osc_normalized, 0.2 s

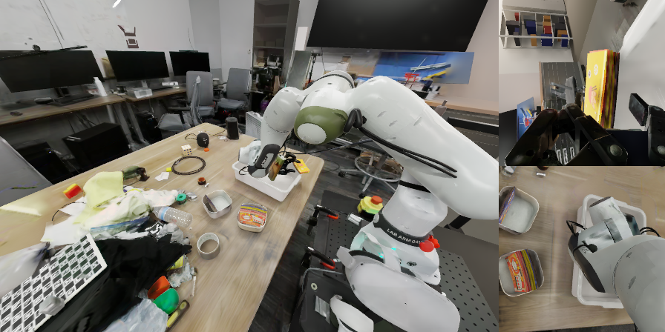R 391 -297 110, -76 -58 -30, 23 19 -96, 58. Camera 276 507 657, 37 -72 -59, -87 -48 3

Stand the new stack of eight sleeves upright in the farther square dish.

[0.000, 0.000, 0.000, 0.000, 0.000, 0.000, -0.40]
